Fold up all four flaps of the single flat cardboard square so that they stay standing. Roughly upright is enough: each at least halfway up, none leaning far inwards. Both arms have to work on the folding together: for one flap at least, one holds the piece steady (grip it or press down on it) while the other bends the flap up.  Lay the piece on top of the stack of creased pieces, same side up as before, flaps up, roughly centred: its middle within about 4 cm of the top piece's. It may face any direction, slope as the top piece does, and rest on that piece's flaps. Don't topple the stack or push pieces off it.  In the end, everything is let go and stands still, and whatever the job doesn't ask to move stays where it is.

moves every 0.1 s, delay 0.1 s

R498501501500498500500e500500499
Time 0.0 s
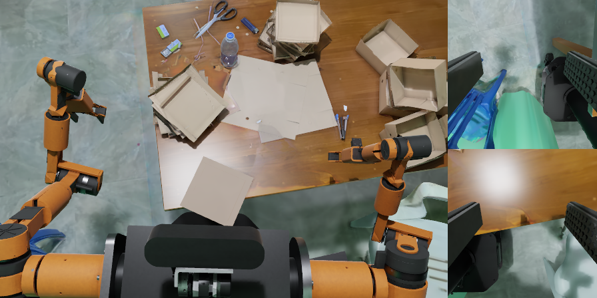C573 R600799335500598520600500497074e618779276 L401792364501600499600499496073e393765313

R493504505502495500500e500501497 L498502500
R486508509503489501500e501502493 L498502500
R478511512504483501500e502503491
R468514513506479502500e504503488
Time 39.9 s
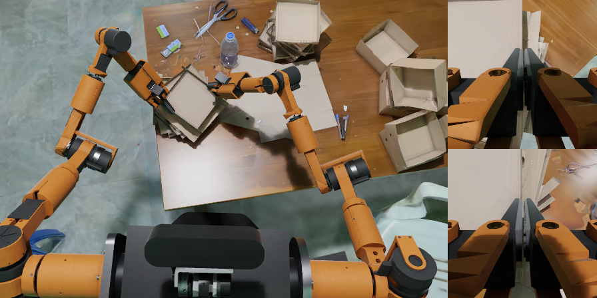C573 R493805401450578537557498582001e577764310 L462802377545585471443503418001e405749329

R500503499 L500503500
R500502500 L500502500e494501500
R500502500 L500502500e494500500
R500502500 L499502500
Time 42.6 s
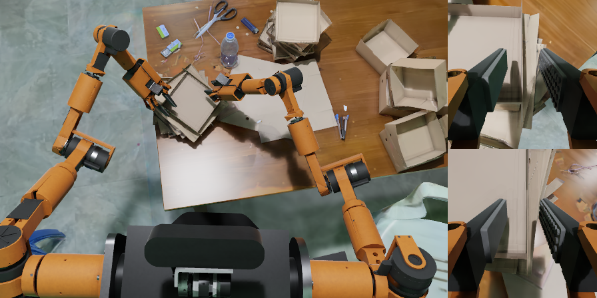C573 R494802398449578536556498583032e578765309 L462799377545585472443503418032e403748329

R503491498 L499490500
R504488497 L499488500
R504487497 L499487501
R504487497 L499487500
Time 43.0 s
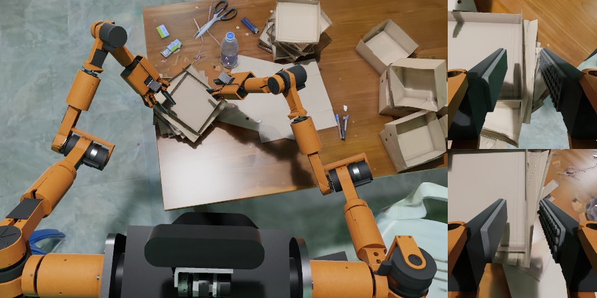C573 R496798397449578536556498583032e579764310 L462794377545585472443503418032e403747330

R504487497 L500487500
R503491499e496500500 L500491501
R501497500e495500498 L500496501
hold
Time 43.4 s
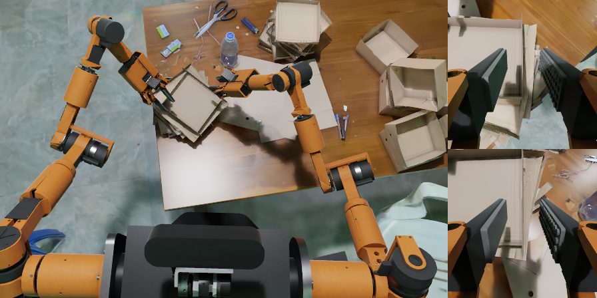C573 R499793397450578537557497582032e579764310 L461790377545585472443503418032e403745331

hold
hold
hold
hold
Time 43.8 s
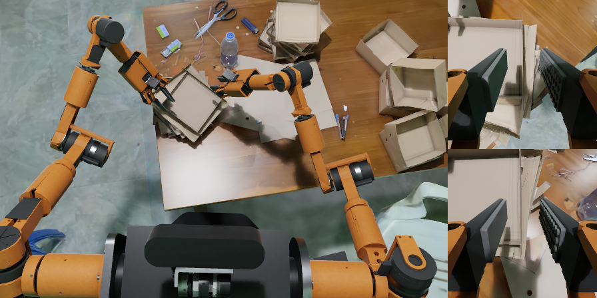C573 R499793397450578537557497582032e579764310 L461790377545585472443503418032e403745331

hold
hold
hold
hold
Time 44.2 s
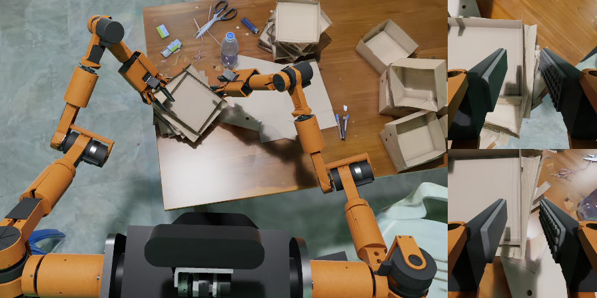C573 R499793397450578537557497582032e579764310 L461790377545585472443503418032e403745331

hold
hold
hold
hold
